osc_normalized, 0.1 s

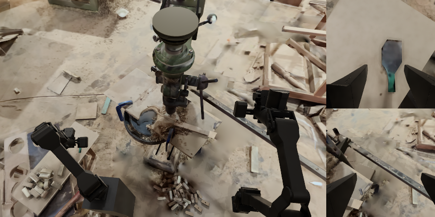R 351 -313 276, 74 0 -67, 1 -100 0, 86. L 284 577 -180, 35 5 -94, 14 -99 0, 50. Camera -109 27 979, 51 3 -86, 8 -100 1

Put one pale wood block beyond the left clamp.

[0.000, 0.000, 0.000, 0.000, 0.000, 0.000, -1.00, -0.008, 0.009, 0.000, 0.003, -0.004, 0.007, -0.16]
